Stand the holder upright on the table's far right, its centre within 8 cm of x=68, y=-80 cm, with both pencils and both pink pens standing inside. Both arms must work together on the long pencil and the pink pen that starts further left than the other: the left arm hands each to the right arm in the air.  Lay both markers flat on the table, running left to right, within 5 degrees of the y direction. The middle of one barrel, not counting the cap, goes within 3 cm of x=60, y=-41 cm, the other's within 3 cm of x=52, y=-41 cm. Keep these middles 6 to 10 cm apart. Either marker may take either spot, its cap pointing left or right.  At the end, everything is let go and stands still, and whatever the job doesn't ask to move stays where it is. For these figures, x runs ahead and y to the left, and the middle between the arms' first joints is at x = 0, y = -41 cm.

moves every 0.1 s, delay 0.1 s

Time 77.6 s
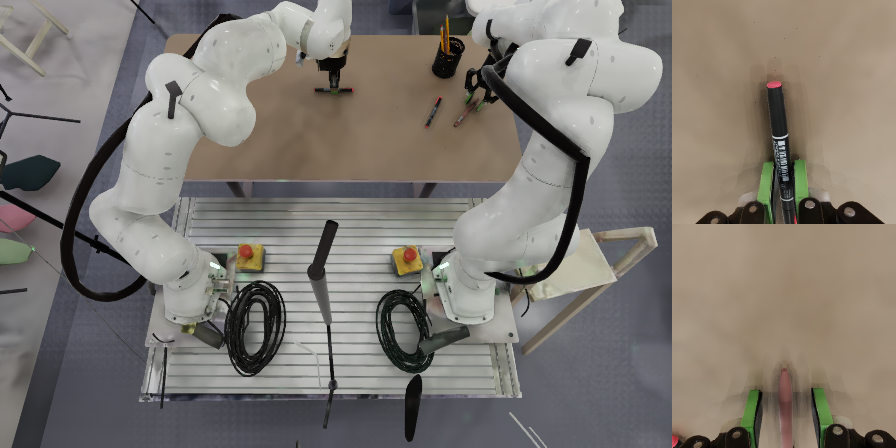C569 R614737449484596479578500438034e601613362 L498737463500600500500500600010e435635367

R500501500499500500466 L500499500500500500526
R500500500499500499469 L500499500500500500525
R501498499499500499478 L500499500500500500517
R501498500499500500487 L500494500500500500508
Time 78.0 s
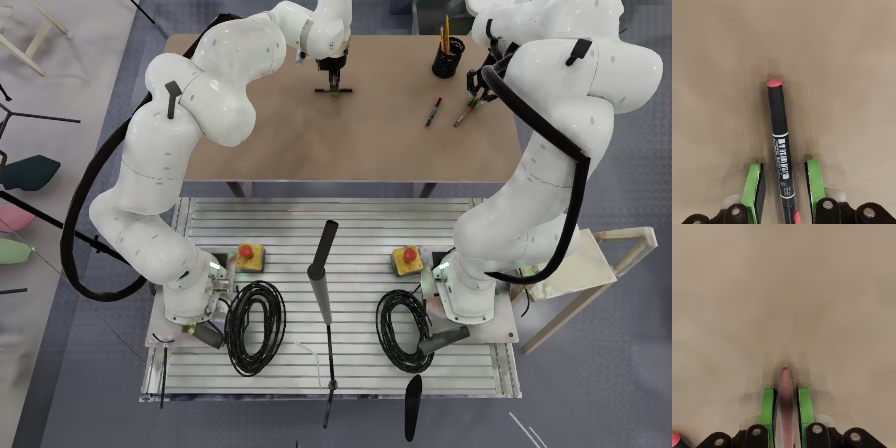C569 R614736449484597479578499438009e601613361 L498736463500600500500500600036e435635367

R501498500500500500490 L500488500
R501492500500500500490 L496480498
R500487500501499500490 L492477496
R498477503503497500490 L485482493
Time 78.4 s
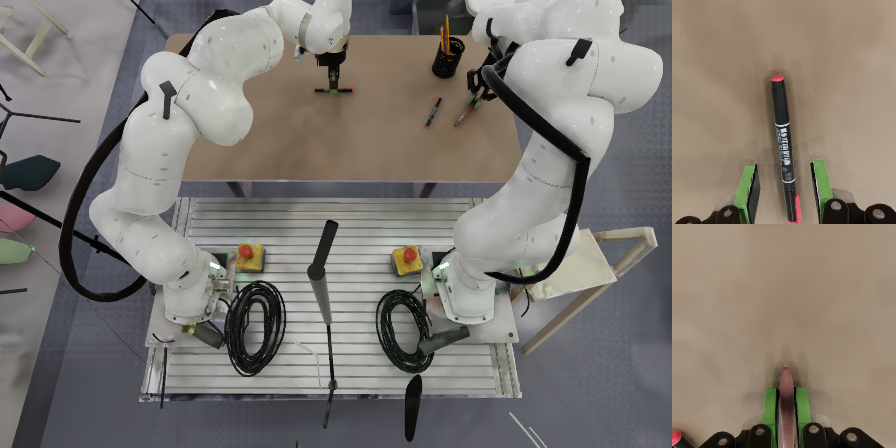C569 R614735450484597480578500438009e601612361 L497731463500600500500500600036e433633365

R497472505505495500490 L481488491
R494472509509492500490 L478494490
R493474512512489500490 L478494491
R492477514514488500490 L478494491
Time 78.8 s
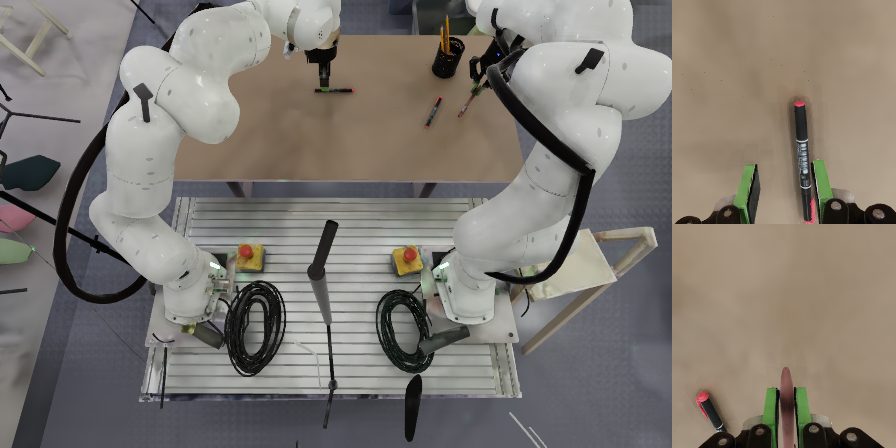C569 R612724454485598489584507446009e601608354 L489726459500600500500500600036e429625361

R492478514513488501490 L479494491
R492478515514489501490 L479494490
R492478516514489501490 L479494490
R491478515514488500490 L478493491
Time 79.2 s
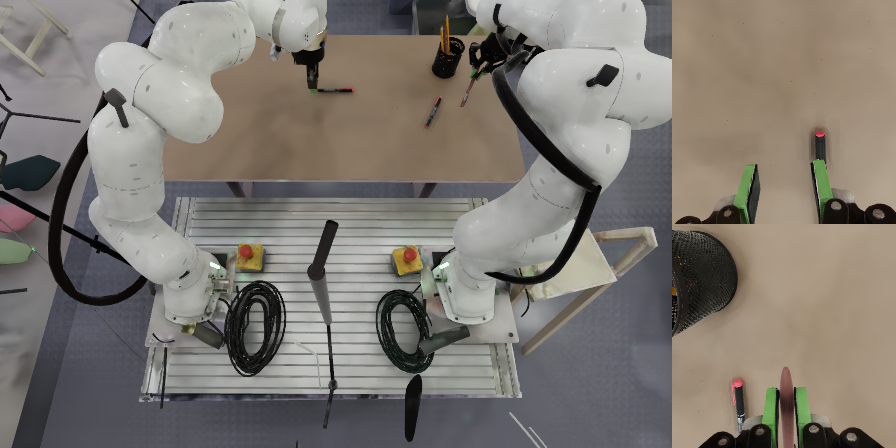C569 R609714461484599506592517464009e600605347 L481723455500600500500500600036e424619356

R491478515514488501490 L478494491
R492478515514488501490 L478494491
R492478514514488501490 L479494491
R491478515514488501490 L479494491
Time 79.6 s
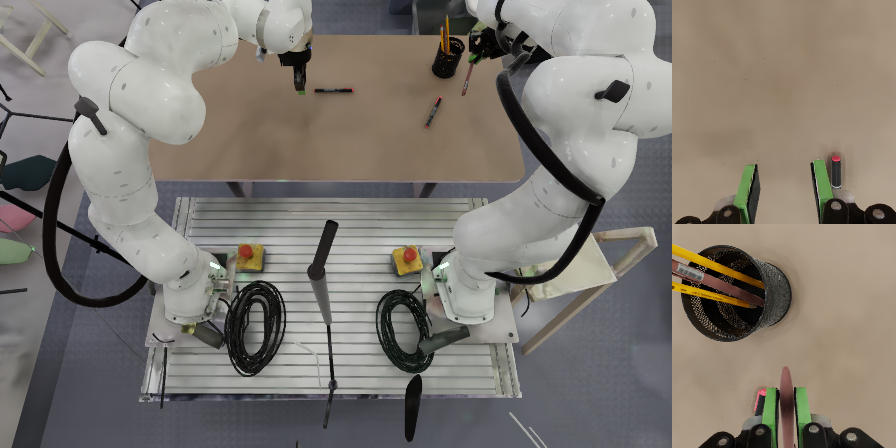C569 R604704468480595525597523489009e600602341 L471720450500600500500500600036e418613351

R491477515514488501490 L479494491
R492477516514488501490 L478494491
R491477515514488501490 L478494491
R490477516514488501490 L478494491
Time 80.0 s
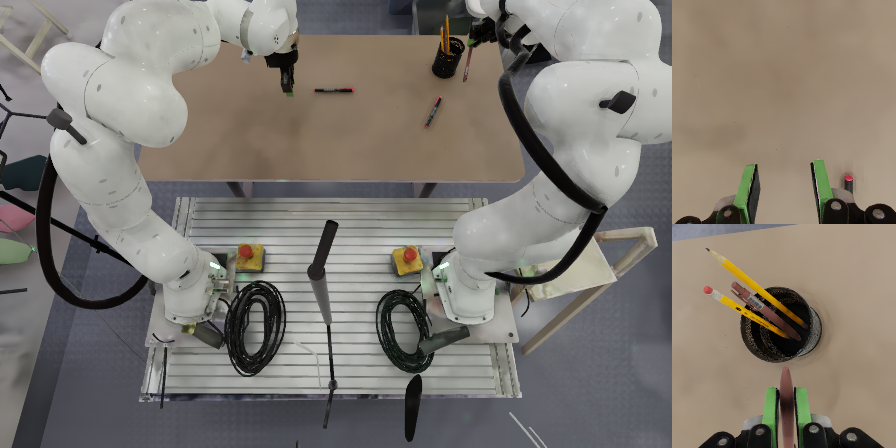C569 R600694475473587540596525511009e600601338 L462717446500600499500501600036e412608345

R491477516514488501490 L479494491
R491479516514488501490 L479493491
R491481516514488501490 L479493491
R491486517514488501490 L478494491
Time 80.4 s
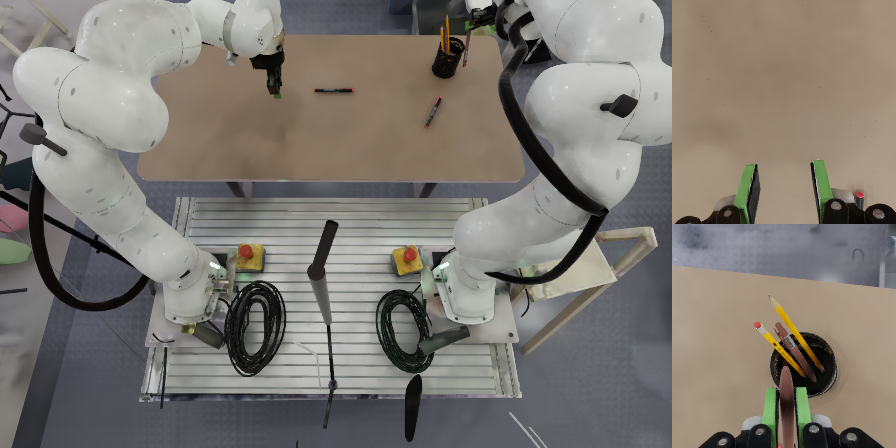C569 R596685481464578551592521533009e600601338 L453714441500600500500500600036e407605340

R491490518514487501490 L478494491
R491495518514487501490 L478494491
R491497517514488502490 L479493491
R491496516514489502490 L480494492
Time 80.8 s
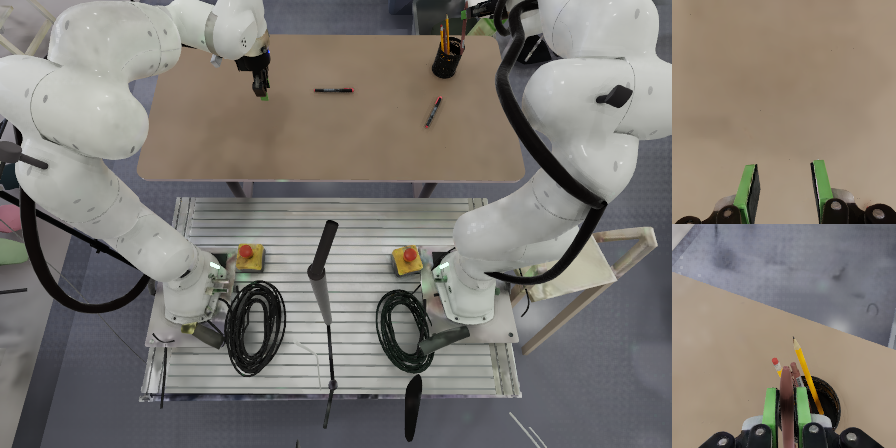C569 R593683487454568558585514551009e600602341 L445712438501600500500500600036e402603335

R493497514512490501490 L483495493
R494497512509492501490 L487496495
R495497509507493501490 L489496496
R496497507506494500490 L491497497
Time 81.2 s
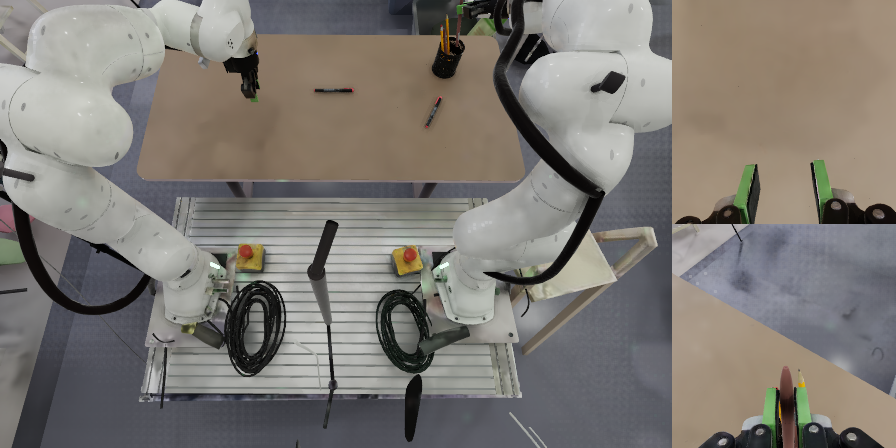C569 R590682492445558561577507563009e600604346 L439710435501600500500500600036e398601330

R497497506505496500490 L492497497
R496498506504496501490 L493497497
R496498505504496501490 L493497498
R498498506504496501490 L493498498
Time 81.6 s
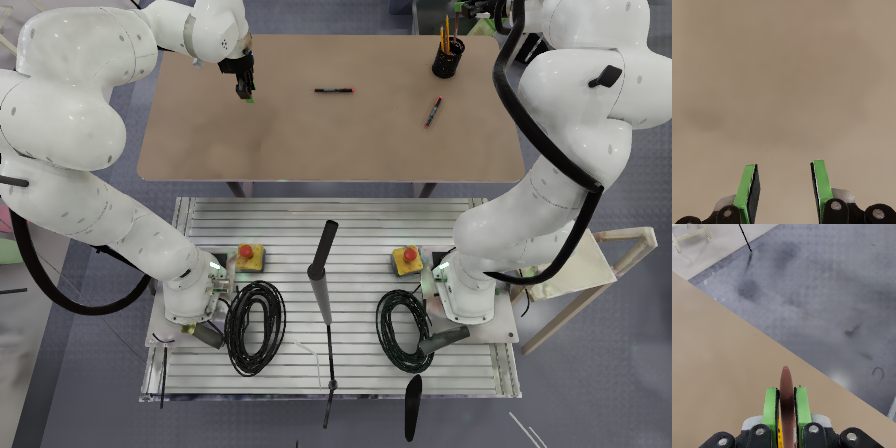C569 R588682495441553561573502569009e601605348 L435709433501600500500500600036e396601328

R498497506505497500490 L493498498
R498498504503498500490 L496498499
L498498501
hold
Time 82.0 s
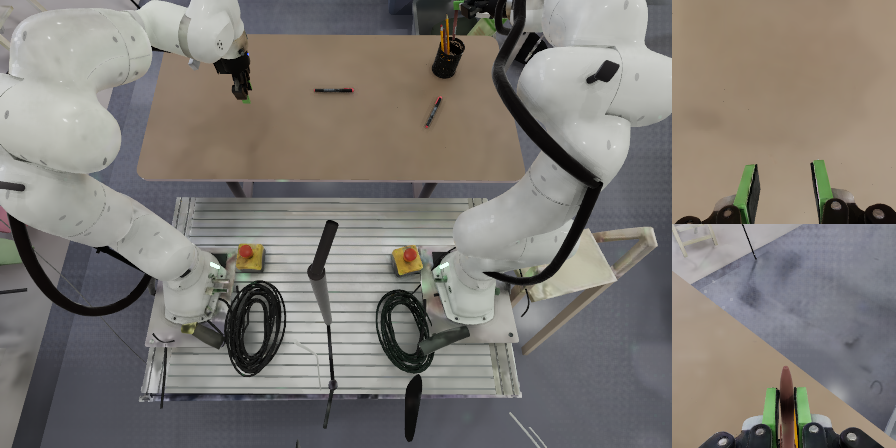C569 R588681496439551561571500570009e601606350 L434709432501600500500500600036e395600327

hold
hold
hold
hold
hold
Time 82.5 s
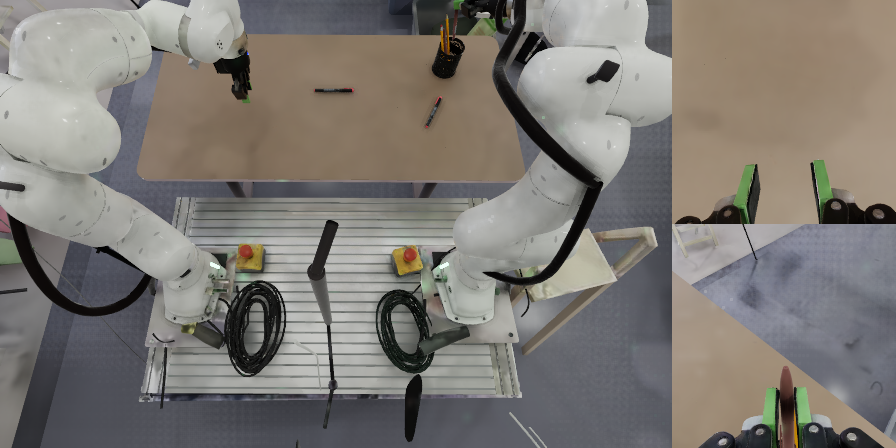C569 R588681496439550561571500571009e601606350 L434709433500600500500500600036e395600327

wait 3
R500505499
R501510498
R504522496
R506529495
R506534494
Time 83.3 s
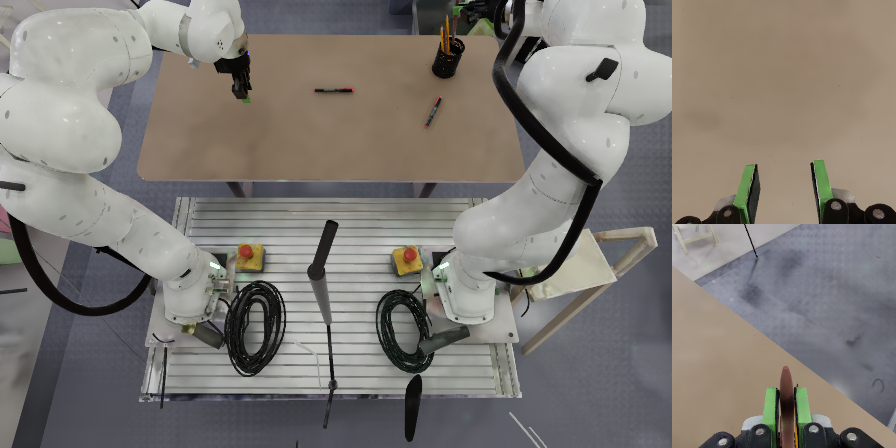C569 R589687495439551561571500571009e602607351 L434709433500600500500500600036e395600327

R505529495501499501490
R504522496
R504518497
R502515497
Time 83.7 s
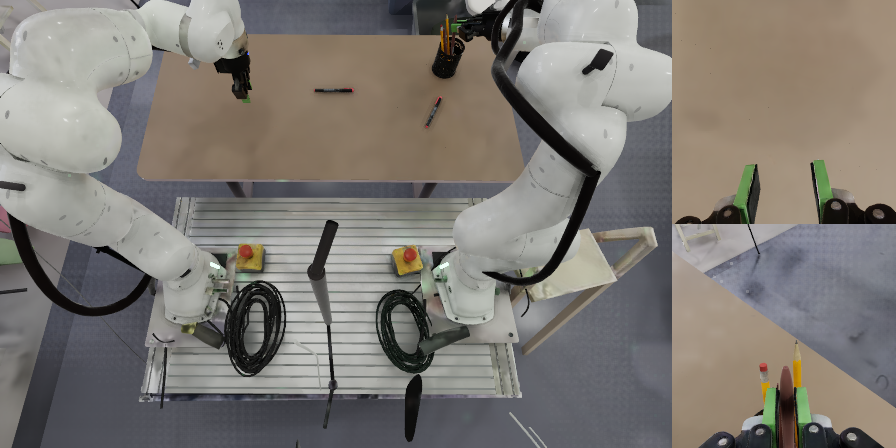C569 R592699493438550561570500571009e603609355 L434709433500600500500500600036e395600327

R501513497
R502510498
R502508498
R501507499
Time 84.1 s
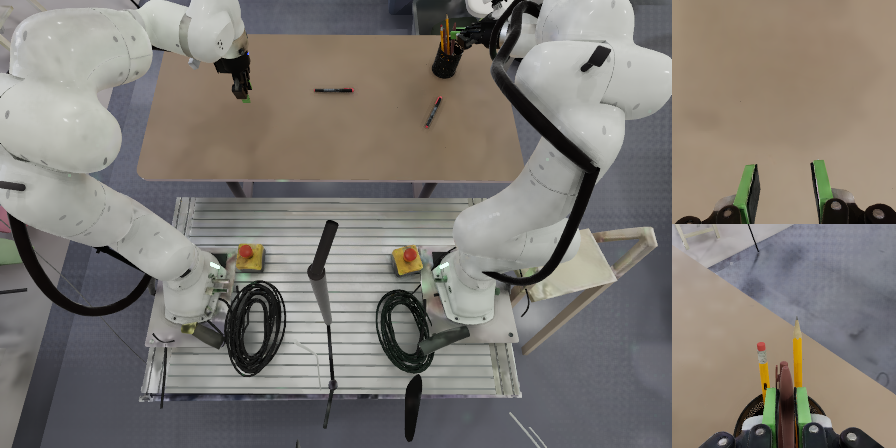C569 R592704492438550561570500571009e603610357 L434709433500600500500500600036e395600327

R501507499
R501507499
R501507498
R501505499
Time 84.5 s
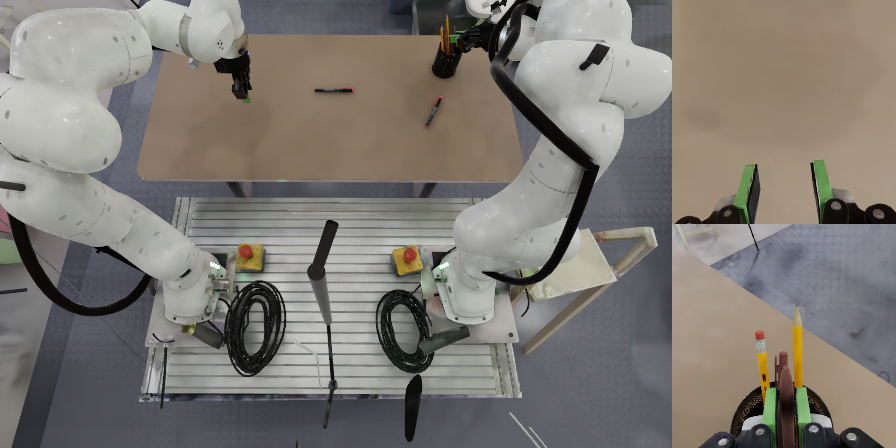C569 R592706492438550561570500571009e603610358 L434709433500600500500500600036e395600327

R501502499
hold
hold
hold
R500500500500500500524
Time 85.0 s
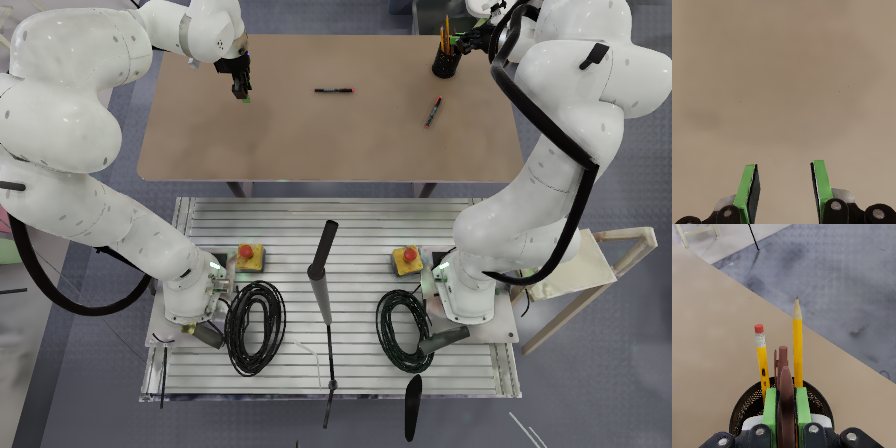C569 R593707491438550561570500571009e604610358 L434709433500600500500500600036e395600327

R500500500500500500524
R500500499500500500524
R500500499500500500515
R503494496500500500507
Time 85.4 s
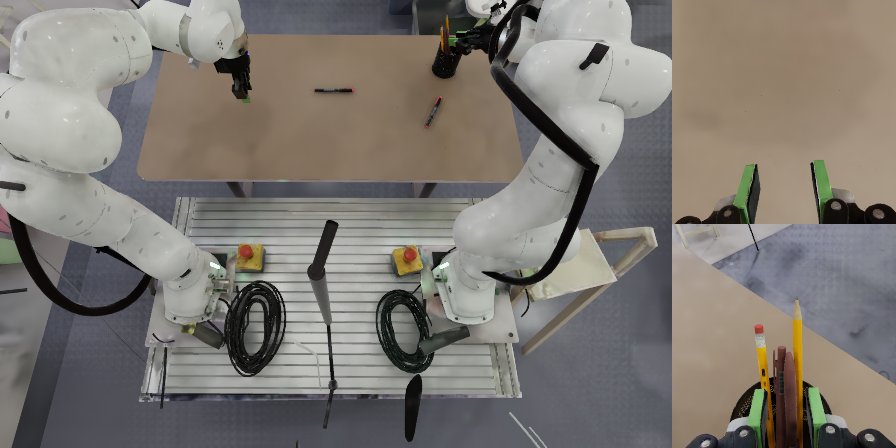C569 R593707491438550561570500571030e604610357 L434709433500600500500500600036e395600327

R507489493
R511482486498501500500
R512480481497502500500
R506487479494505499500
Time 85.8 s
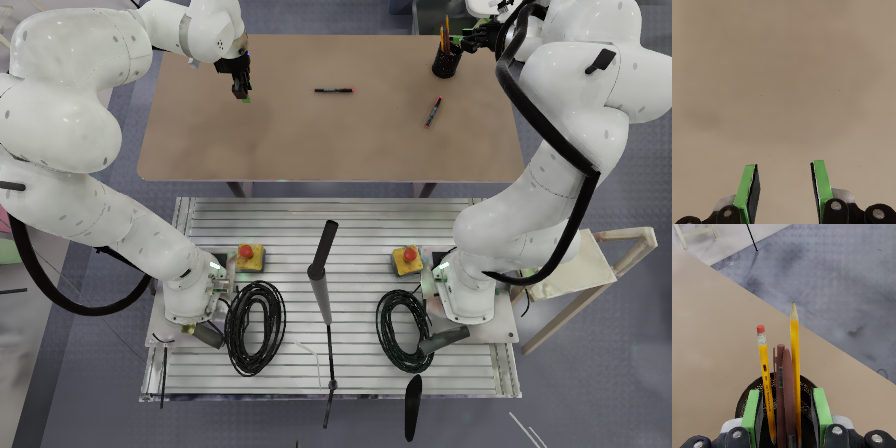C569 R596702488439550561571501570033e604608353 L434709433500600500500500600036e395600327

R502496479490509498500
R495508481487512497500
R491510482487513497500
R491513481486513497500
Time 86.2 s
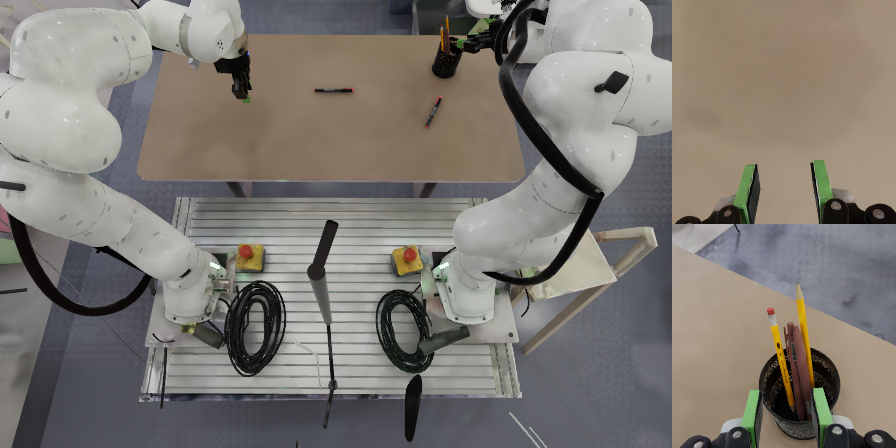C569 R597701480449560561580509559033e601603344 L434709433500600500500500600036e395600327

R492512482486513497500
R492511483486513497500
R492511482487513497500
R492512481486513497500
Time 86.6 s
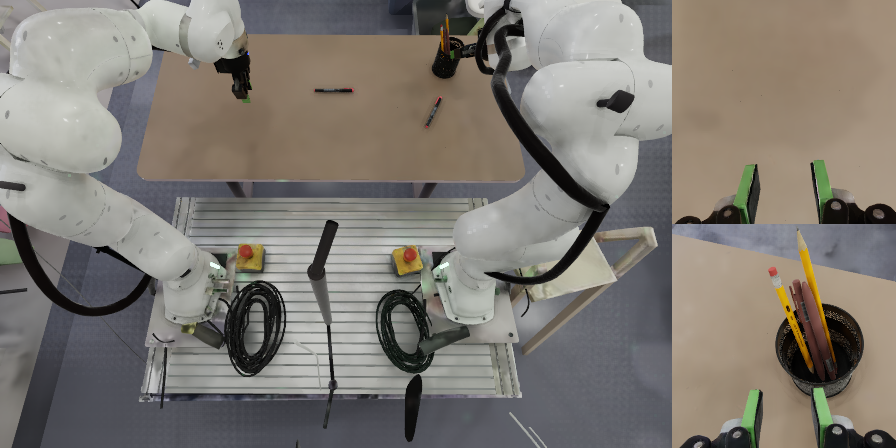C569 R593706472462574556590516540033e598602339 L434709433500600500500500600036e395600327

R492511481486514497500
R492511482486514496500
R493511482487513496500
R493511482487513497500
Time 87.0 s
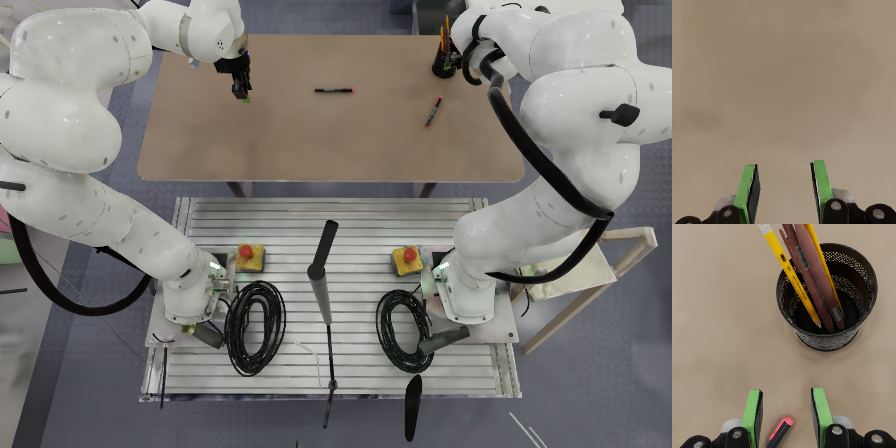C569 R590711465476585546597518518033e597601335 L434709433500600500500500600036e395600327

R493511482486514497500
R492510482486514497500
R493510482486513497500
R493509483487513497500
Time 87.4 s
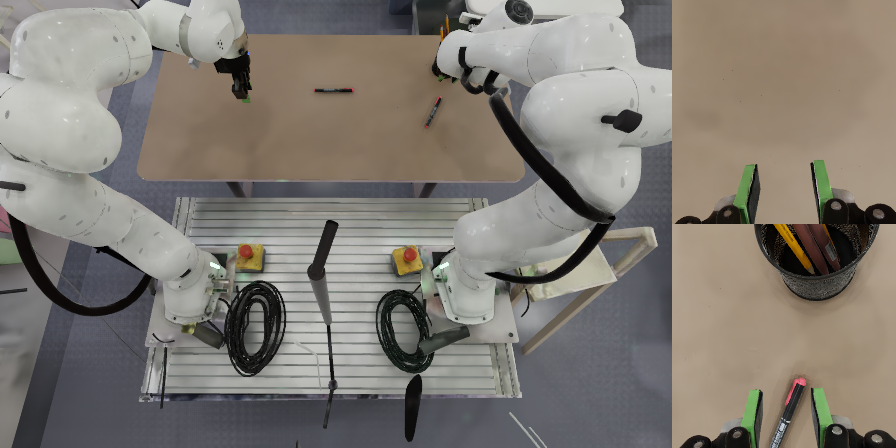C569 R586716457487594532599515495033e596600334 L434709433500600500500500600036e395600327

R493510484487513497500
R492510486488513497500
R494509488489511498500
R495506491492508498500
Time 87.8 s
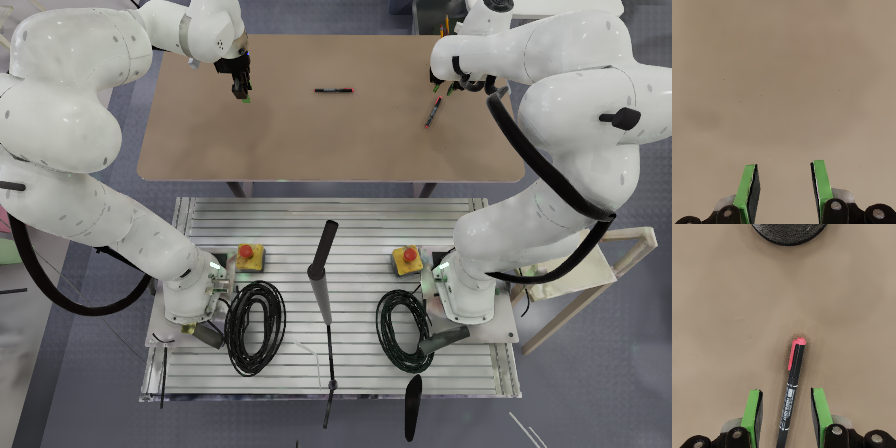C569 R583721448496599514596508473033e596601335 L434709433500600500500500600036e395600327

R496504493494506498500
R496504494495505498500
R497504496495505499500
R497504497495505499500
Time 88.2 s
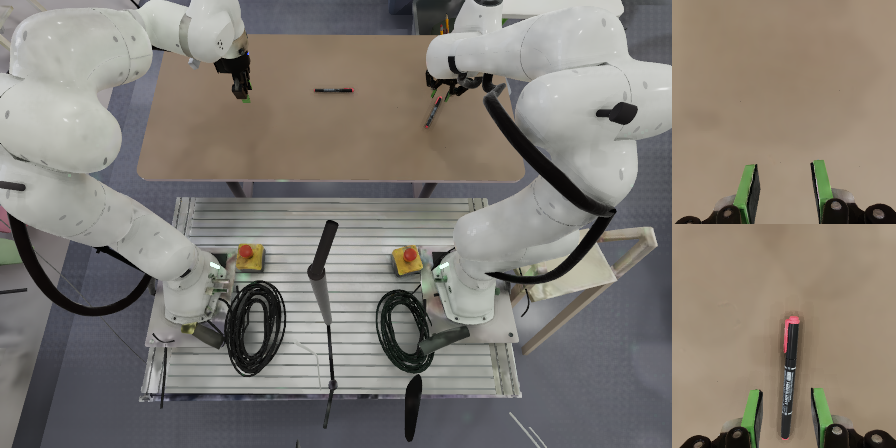C569 R582723445498600506593504464033e595601337 L434709433500600500500500600036e395600327

R498503497496503499500
R497502497497503499500
R497502496497504499500
R498502498498502499500
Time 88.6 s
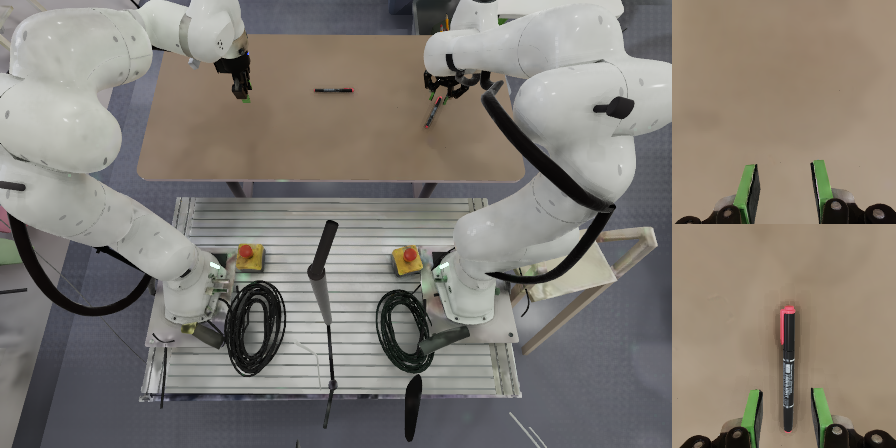C569 R581724443499600501592501460033e595602339 L434709433500600500500500600036e395600327

hold
R500500502
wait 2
R501507501
R500514499500501500500
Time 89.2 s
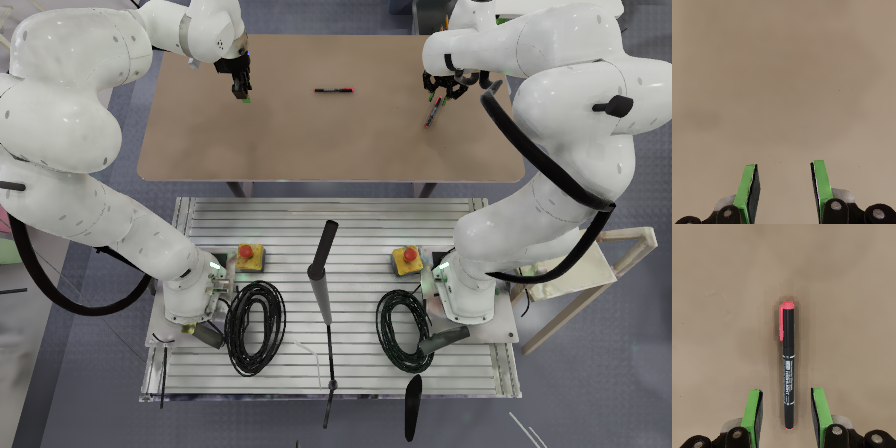C569 R580725443500600500591500459033e595602340 L434709433500600500500500600036e395600327

R500520498
R500518499500501500500
R500514499
R500511500501501500500
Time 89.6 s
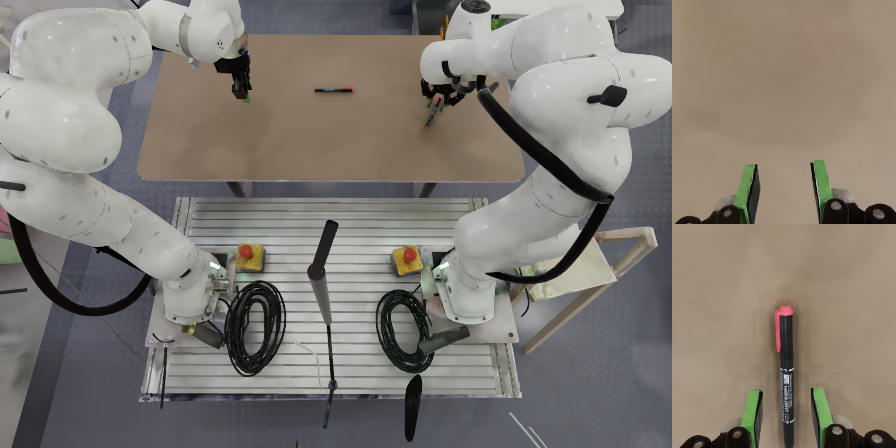C569 R581732442500600499591500458033e595603343 L434709433500600500500500600036e395600327

R500509499
R500506499
R500505500
R500506501
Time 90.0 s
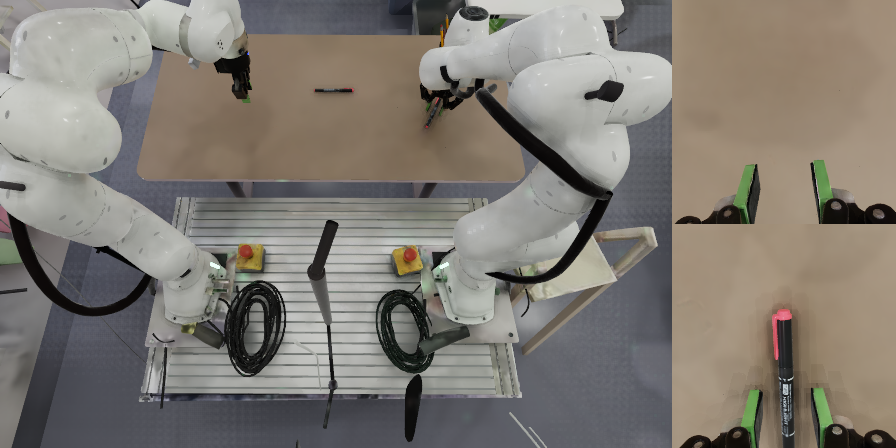C569 R581735442500600500590500457033e594604345 L434709433500600500500500600036e395600327

R500508500
R500507500
R500504500
R500503500
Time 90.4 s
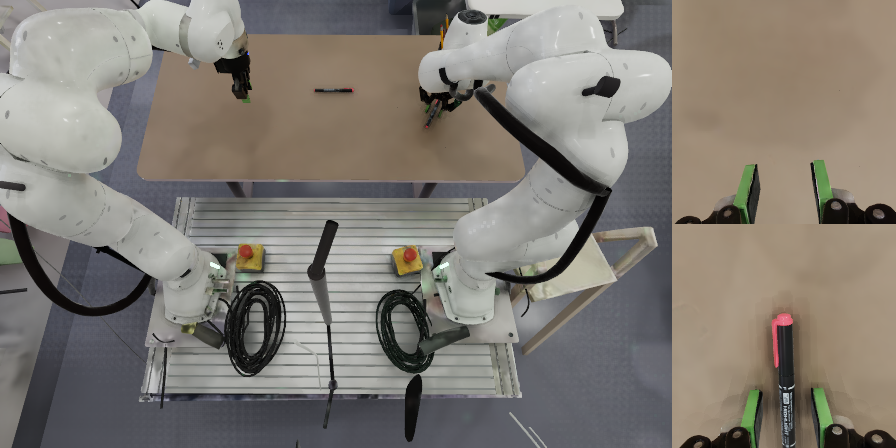C569 R581737442500600500590500457033e594604346 L434709433500600500500500600036e395600327

R500503500
R500503500
R500503500
R500503500
R500503500
R500503500
R500503500
R500503500
R500501500500500500466
R500500500500500500466
R499500500500500500469
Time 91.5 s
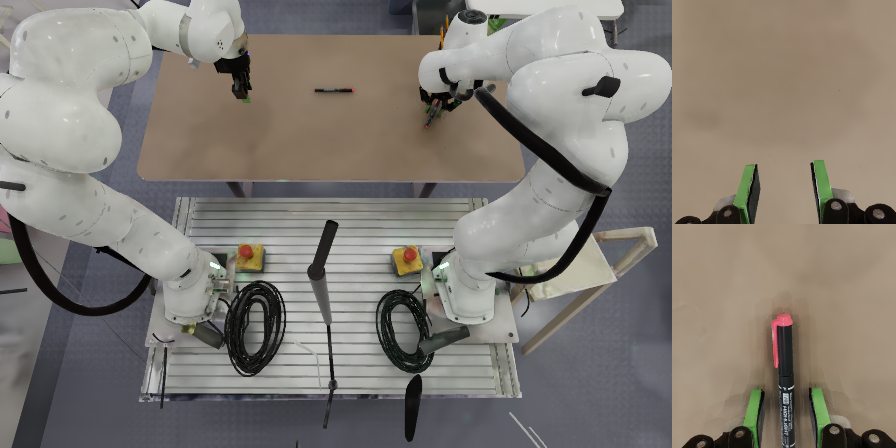C569 R581737442500600500590500457026e594604346 L434709433500600500500500600036e395600327

R499500499500500500478
R499498498499500500487
R499498498499500500490
R498492499500501500490
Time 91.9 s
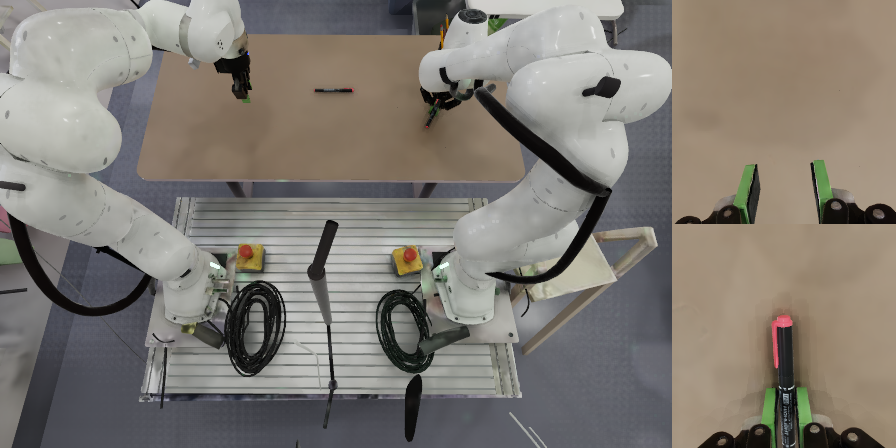C569 R581737442500600500590500457010e594604345 L434709433500600500500500600036e395600327

R497487500500501500490
R488482499500504500490
R480482499500508500490
R469488500500511500490
